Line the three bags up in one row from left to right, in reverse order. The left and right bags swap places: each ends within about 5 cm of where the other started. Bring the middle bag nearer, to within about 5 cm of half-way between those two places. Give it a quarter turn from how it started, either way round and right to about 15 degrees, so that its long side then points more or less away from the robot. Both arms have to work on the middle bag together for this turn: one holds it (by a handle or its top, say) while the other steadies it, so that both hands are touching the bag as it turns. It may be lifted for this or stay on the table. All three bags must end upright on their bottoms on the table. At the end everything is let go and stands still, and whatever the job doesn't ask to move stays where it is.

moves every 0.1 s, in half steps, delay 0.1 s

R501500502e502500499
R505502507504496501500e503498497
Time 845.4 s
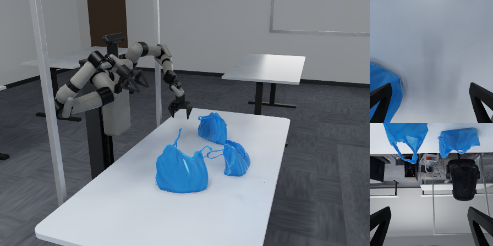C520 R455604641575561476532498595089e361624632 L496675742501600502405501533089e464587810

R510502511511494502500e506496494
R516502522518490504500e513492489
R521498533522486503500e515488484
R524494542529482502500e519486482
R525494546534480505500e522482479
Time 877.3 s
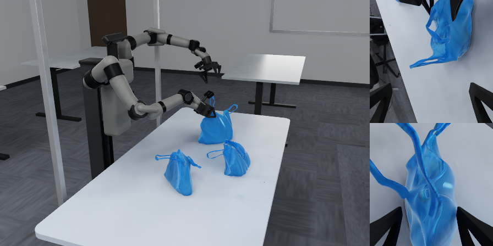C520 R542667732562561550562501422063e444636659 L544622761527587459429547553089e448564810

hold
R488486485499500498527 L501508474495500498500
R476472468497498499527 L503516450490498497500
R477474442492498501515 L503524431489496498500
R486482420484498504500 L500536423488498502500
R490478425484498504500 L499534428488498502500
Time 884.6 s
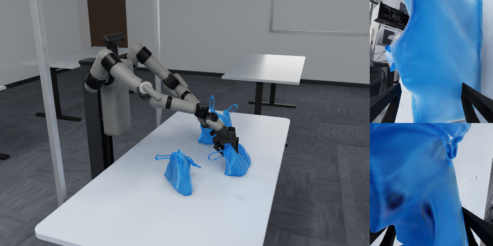C520 R558683632538591485581459458067e456610660 L564687662552555434432573507067e483620747

R500500500500500500488 L500498500500500500495
R500500500500500500488 L501500502500500500495
R500500500500500500488 L503500501500500500495
R499500498500500500494 L501500502500500500495
R500500500500500500494 L500498500500500500495
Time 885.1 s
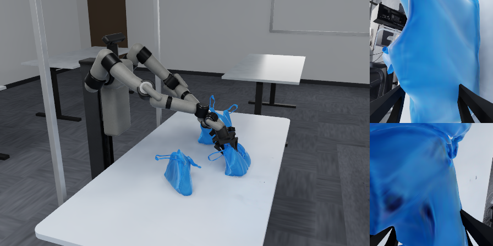C520 R558683632538591485581459458060e456610660 L564688662551555434431572507057e483621747

R499500498500500500494 L503498501501500497495
R500500500500500500504 L503498501499500498495
L503498501499498498495
L502496499500500500495
L503498501500500500495
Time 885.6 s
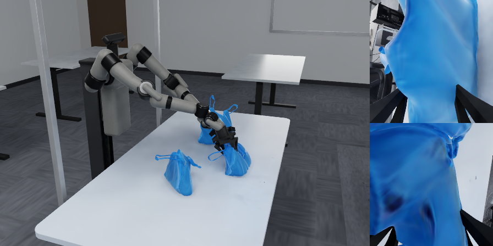C520 R558683632538591485581459458060e456610660 L564688662551555434431572507051e483621747

L502498499500500500495
L502498499500500500509
hold
hold
L499496498
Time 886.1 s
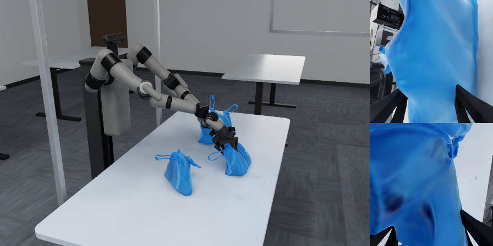C520 R558683632538591485581459458060e456609659 L564688662551555434431572507051e483620749

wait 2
R494494500500492500500 L487494505500494500500
R491488503498482501500 L473488508498490501500
R492484503497472497500 L461482510498486501500
R495482504496466495500 L455482510498484501500
R496482506496462495500 L450484510496482499500
R496484508495462493500 L448488510496482499500
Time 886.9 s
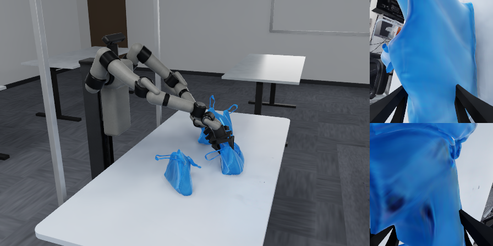C520 R554682634537593492589462476058e453605655 L554686664557556439429570499051e484620756

R493490511496462495500 L443496508496482501500
R492494513496462495500 L442500504497482503500e488538526
R494494517495460493500 L442504504497482503500e483550523
R494492519495460493500 L444502505494482502500
R496492523497460492500 L446504503494482502500
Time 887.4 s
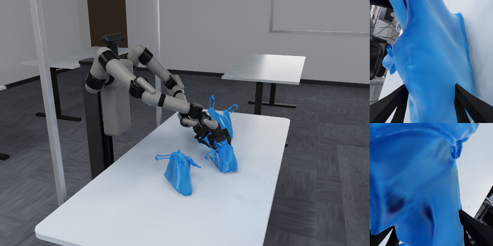C520 R551681638537593503592462507058e449604649 L541685666565555448429569485051e481626762

R499490526497462492500 L450502503496480501500e470566506
R497492527499462492500 L452502503497480503500e453594504
R492496526497462492500 L444506499493482505500
R491500529498462494500 L444512499493482505500
R493498534500462494500 L449508499494480502500
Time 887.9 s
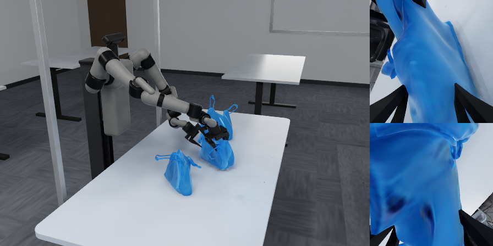C520 R547680645535593514582462542058e449604648 L528684667573554458433568470051e471644762

R494496536502462493500 L451504499494480502500
R494496541502462493504 L451506499495480504500
R490498544502464493500 L454504497494480502500
R491496546502464493500 L456504497494482502500
R498494535504476494500 L470504498494488502500
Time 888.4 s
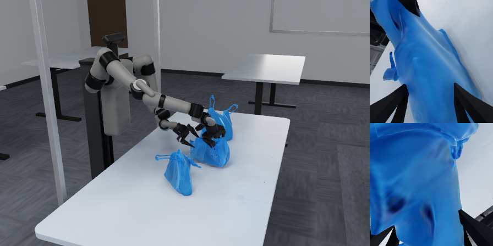C520 R543681653530593522564463568058e450606649 L518684666579552468439567457050e457658756

R501496532506482494500 L477504500496490501500
R500494536505480492500 L479506501498490501500
R497496533506480494500 L478506499497490503500
R499494528506484494500 L480506499497492503500e454520478
R504492522506490494500 L487504498498494501500e460516483
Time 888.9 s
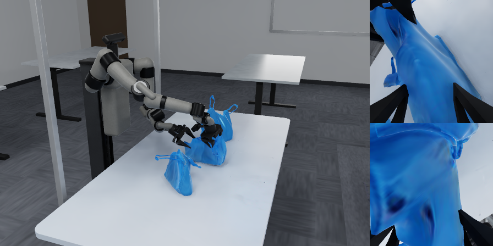C520 R541681657528592526554462576058e451608650 L514683667582550473444567451050e448663752

R503496520505492496500 L485510499497496503500
R502498518505492496500 L487510498
R502496523507490495500 L487510500499496503495
R500498523507490495500 L485510499499494503495e457512482
R500500523507490495500 L487508498499494503495e452514479
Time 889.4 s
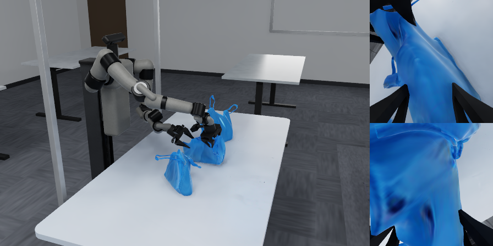C520 R541682659527592527549462579058e451609651 L513684667584549476446567449045e442665750

R502498518505492496500 L489508498497498503495
R503498514505496496500 L490508497497500503495
R503494514507498495500 L493508498499500503495
R504494511507498495500 L493510498499500503495
R503492509508498497500 L492506496499500503495
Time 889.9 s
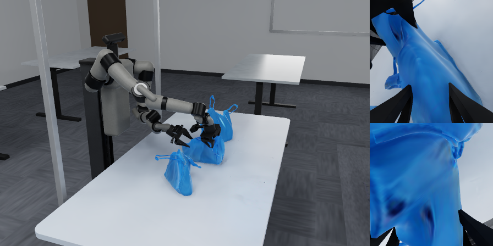C520 R540682660526593527546463581058e451610651 L512684667584549477446566447038e438667748

R504492511508498497500 L495504498499500503495
R505492513 L496504499501500502495
R506494511 L497504499501500502495
R505496507 L497502499501500502495
R503496508 L497502499501502502495
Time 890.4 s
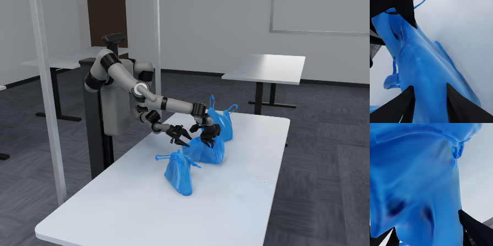C520 R540682660527592529546462580058e452610651 L512684667584549477446566447033e437667747

R502496506 L497504499501502502495
R502496506 L499502498500502500495
R502496506 L497502499500502500495
R502496506 L499502498500502500509
R501498504
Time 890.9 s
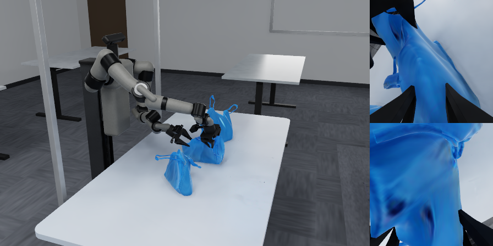C520 R540682660527592529546461580058e452610652 L512684667584550477446565447032e437667747

R501498504
R501498504
R501498504
R501498504
R501500504 L497502499
L497502499
L499504498
L499504498
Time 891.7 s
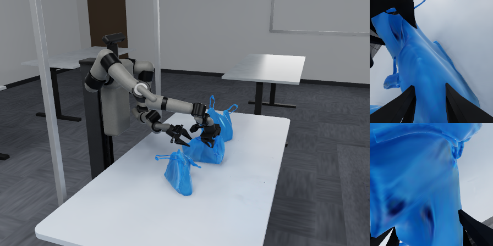C520 R540682661527592530545461580058e452610652 L512684667584550477446566447032e437667747

L499502496
R501500502500500500530 L497502497500502500530
R500498500500500500530 L499504496501500502530
R497504492498502501519 L503498501500500500518
R494506479494504502500 L503494501
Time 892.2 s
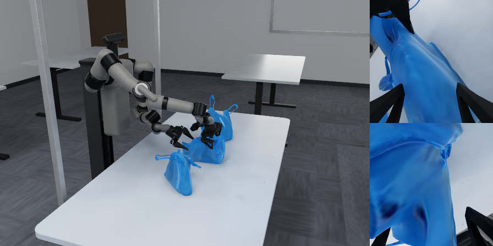C520 R541681664527590533544458579085e452610652 L511685667583551476445565448060e437667747

R494506477494504502500 L501496502
R498502482
R498502490
R493484488 L487488505499500498529
R489464483 L471480508499502498529
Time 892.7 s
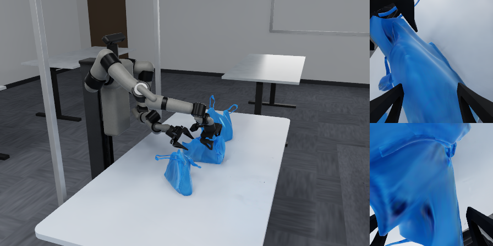C520 R540681663527590533545458579086e451608651 L511684667583551476445565447074e437667749

R492442467496500499500 L474476505495510498516
R497430463 L487480505492518495500e483510540
R495452474 L495488504494516496500e481508530
R492446479 L482476509495510498500
R487430477497498503500 L474458511491512499500
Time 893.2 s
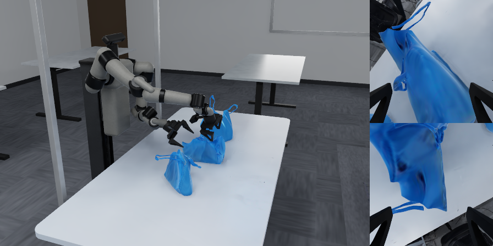C520 R540667659529590533544457579086e449601647 L507679668581546465442564449089e435668755

R489426470 L470446511492510495500
R494434470 L472456512495504493500
R492474484 L483474506e489502506
R492502490 L496492506e489502500
R491512493
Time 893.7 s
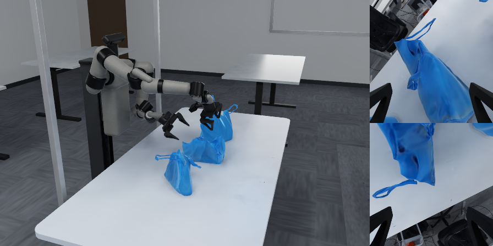C520 R540652655530590532543457579086e448593647 L502669670581541459442564449089e434668760

R492510495
R492512496
R492510496
R495508498
R497504497
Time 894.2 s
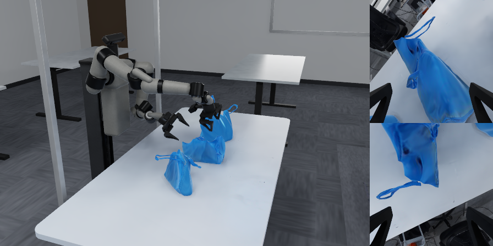C520 R539653655528591531544459580086e448593647 L502670670581542459441563450089e434668760

hold
hold
hold
hold
hold
